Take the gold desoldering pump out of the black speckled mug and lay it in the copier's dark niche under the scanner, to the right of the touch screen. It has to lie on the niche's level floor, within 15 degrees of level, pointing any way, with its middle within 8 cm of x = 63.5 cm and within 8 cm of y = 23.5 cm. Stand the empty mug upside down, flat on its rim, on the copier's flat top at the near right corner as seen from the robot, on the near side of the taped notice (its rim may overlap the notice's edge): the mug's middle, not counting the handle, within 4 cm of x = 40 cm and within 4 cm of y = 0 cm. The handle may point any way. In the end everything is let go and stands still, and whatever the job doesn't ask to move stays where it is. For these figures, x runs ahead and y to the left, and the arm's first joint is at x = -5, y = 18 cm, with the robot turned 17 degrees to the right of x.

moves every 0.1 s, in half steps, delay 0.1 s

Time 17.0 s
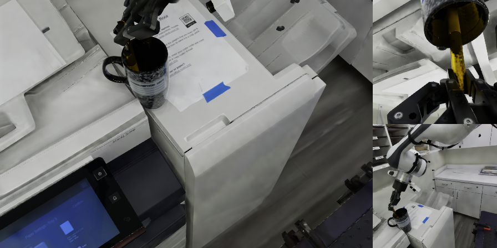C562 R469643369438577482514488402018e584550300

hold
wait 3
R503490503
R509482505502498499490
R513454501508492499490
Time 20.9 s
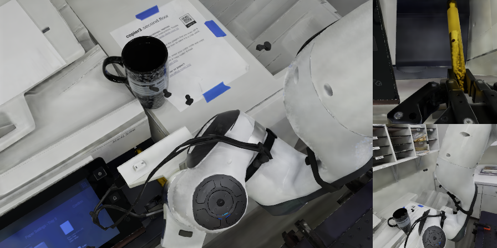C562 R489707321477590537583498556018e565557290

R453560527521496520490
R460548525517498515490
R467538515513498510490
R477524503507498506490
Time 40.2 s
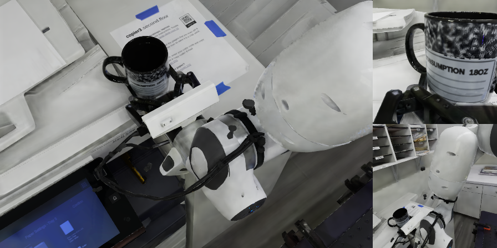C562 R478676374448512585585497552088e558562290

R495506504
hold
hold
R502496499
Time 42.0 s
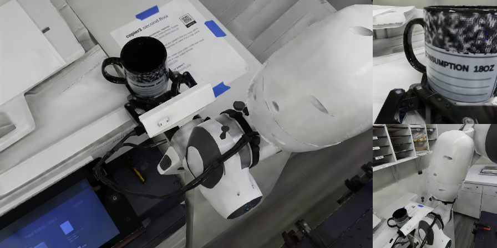C562 R477678375448512585585496552083e556563291

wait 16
R501492502
R503486503
R511472506499500503490
R519458510499502507490
R536446514491506521490
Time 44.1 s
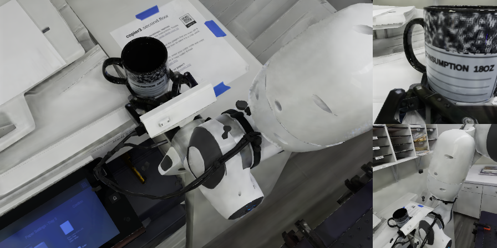C562 R477677374448513585585497552083e558562291

R552440518484510535490
R572444519475516555490
R585450518469520573490
R590458514467524584490
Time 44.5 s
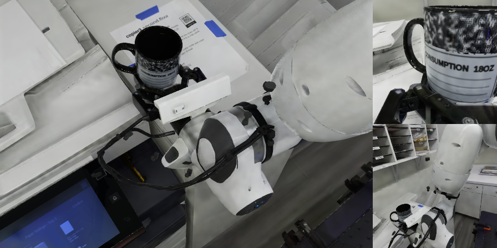C562 R482672376450512586587510549083e562559291

R588464510465524591490
R585468509465526596490
R581470509464526598490
R577472510467526600490
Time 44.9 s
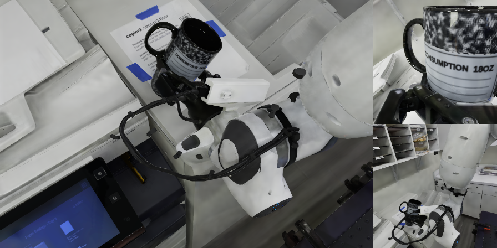C562 R495667377457507590575558532083e568555291

R575472511469526601490
R574474513472524602490
R574478513474524603490
R572480514474522603490
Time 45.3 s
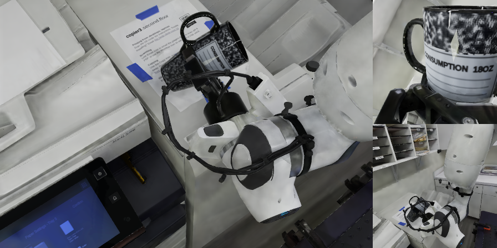C562 R505665378465503593540591512083e570554292

R572482512477522604490
R572482512481520604490
R572484512483520604490
R572488512486518605490
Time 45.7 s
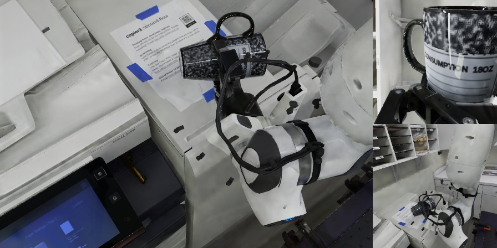C562 R514664379473499596491600498083e571553292

R570490513488516604490
R569494511490516605490
R567500512492516604490
R563506512494514604490
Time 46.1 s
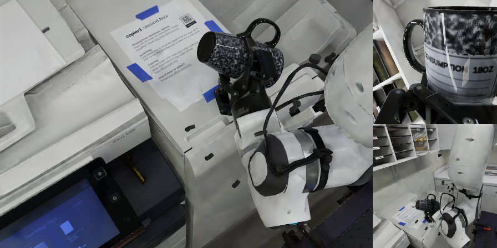C562 R522663380481496598448585493083e571553293

R558514511498512602490
R552518512500512597490
R545522510501512590490
R536522509504510576490
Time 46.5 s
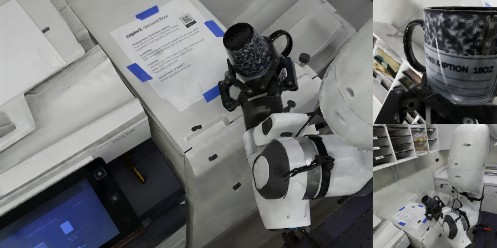C562 R531664380490492599410542495083e569555295

R526520511504508565490
R518516512505508550490
R515516516504508542490e568552686
R513512521503508533490e565546663
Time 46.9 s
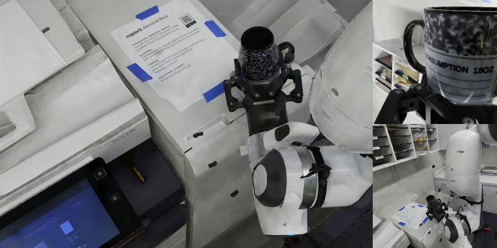C562 R535667379495489599402517497083e568558301

R509508522502506527490e557540632
R506506519502506521490e542532593
R503508512501504513490
R495508504501502508490
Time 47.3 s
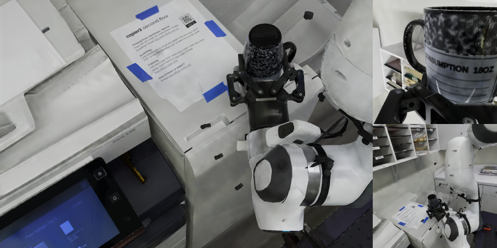C562 R537667381498488599400508499083e575561316

R489506500500500506490
R490504502
R495504504
R499506507
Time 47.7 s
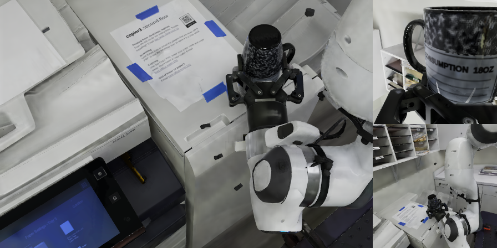C562 R536667381499489599400505499083e576562318

R500508506
R500506504
R499504503
hold
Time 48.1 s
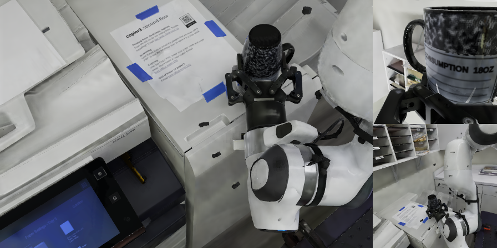C562 R536668382500488599400504500083e576563319

hold
R499496498
R499496498
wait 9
R502502499
R502508499
R502514499
R502520499e506530541
R502520499e511532549
R502528499
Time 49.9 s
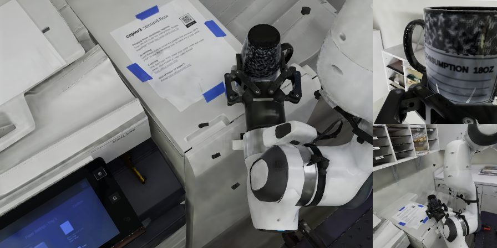C562 R536668382499488599400503499083e576564320

R504536500
R502532499e514544557
R497532499e516548561
R498532501
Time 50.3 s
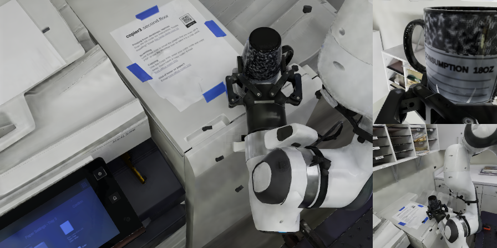C562 R536670381498487599400503499083e577567325

R501532504
R501532502e521552558
R496530501e523556562
R496528501
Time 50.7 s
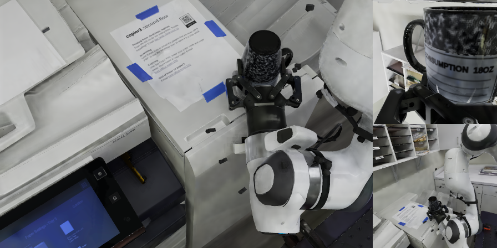C562 R537671381498487599400503499083e579570330

R501528504
R501522502
R496522501
R496522501
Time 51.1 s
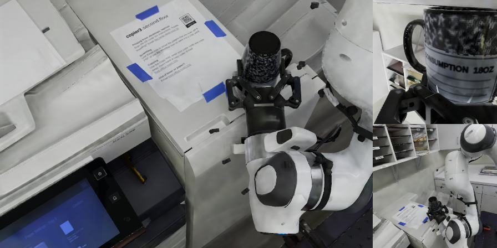C562 R537672382498487599400503499083e582574335

R496522501
R498522501
R498522501
R500500500500500500490
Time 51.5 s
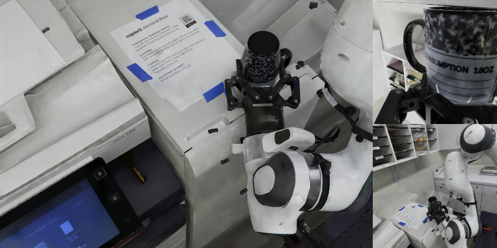C562 R536672382499486599400504499083e582575335

hold
hold
hold
R500500500500500500514
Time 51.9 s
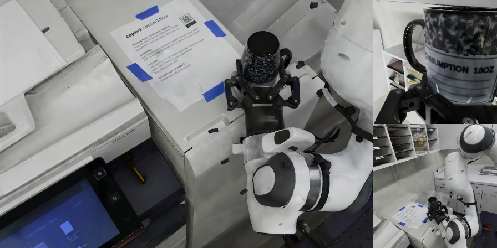C562 R536672382499486599400504500083e582575336

R500500500500500500505
R500500500500500500505
hold
hold
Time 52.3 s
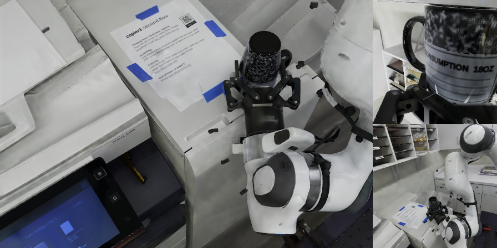C562 R536672382499486599400504500088e583575336

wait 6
R501496497
R500492496
R501478487e528498510
R503468480e539492510
R505454464
R506448450
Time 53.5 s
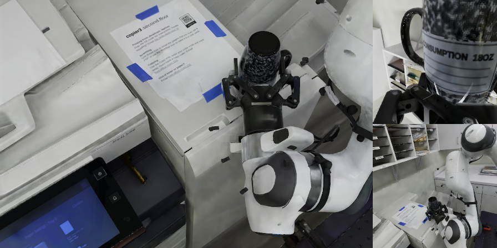C562 R536669381500486599400503500088e585575336

R506444435e534472488
R509438425e530470484
R513448435
R516462448
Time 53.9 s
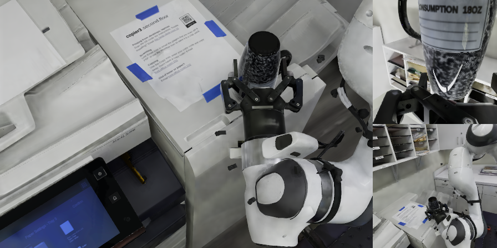C562 R534661373499486599400502500088e590573337

R517478467
R516488481e509492494
R516494487e507492495
R515498490
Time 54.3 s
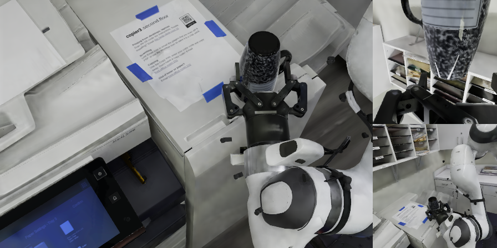C562 R534657369499486599400502500088e592571336

R513500488
R511500489
R509500490
R508500493
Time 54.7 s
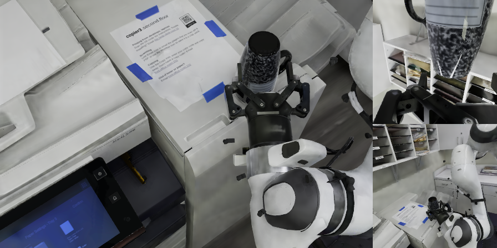C562 R535657368499486599400503499088e593571336

R506498498
hold
R499496503
R499496503
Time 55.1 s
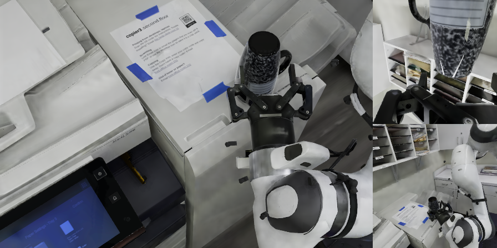C562 R536658368499487599400504500088e593571336

hold
hold
hold
hold
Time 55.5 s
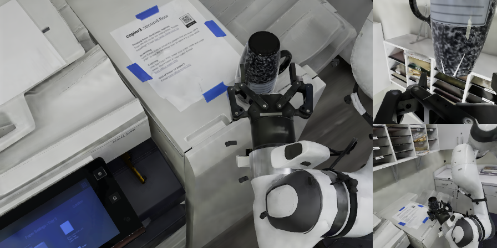C562 R536657368499486599400504500088e593571336

hold
R497504499
R497504499
R497504499
R497504499
R497504499
R497504499
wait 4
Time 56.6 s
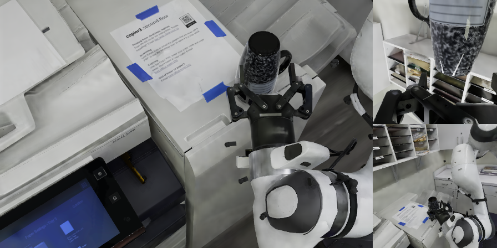C562 R536657368499486599400504499088e592570336

hold
hold
hold
hold
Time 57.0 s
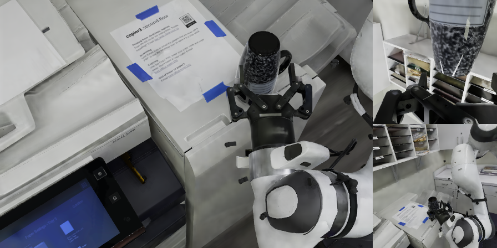C562 R536657367499486599400504499088e592570336

hold
hold
hold
hold
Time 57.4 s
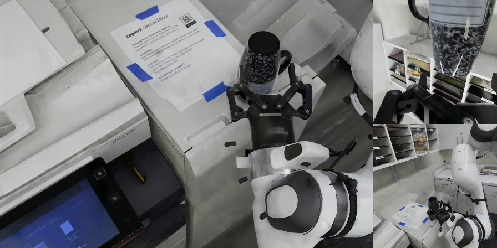C562 R536657368499486599400504499088e592570336

hold
hold
hold
hold
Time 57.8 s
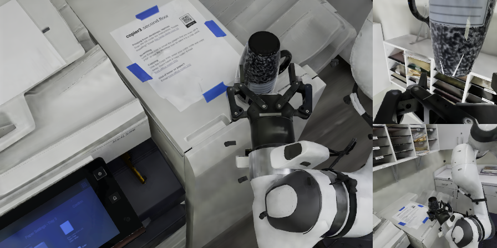C562 R536657368499486599400504500088e592571336

done
